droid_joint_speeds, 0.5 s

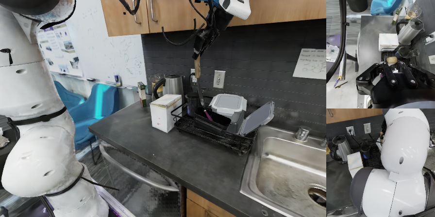R joints -31 2 -4 -90 30 79 62, 497 -170 419, 9 55 -83, 99 -9 5, 27. Camera -64 -407 504, 71 53 -45, 57 -82 -7

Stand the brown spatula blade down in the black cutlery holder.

[0.03, -0.05, 0.03, -0.27, -0.06, 0.28, -0.05, 1.00]
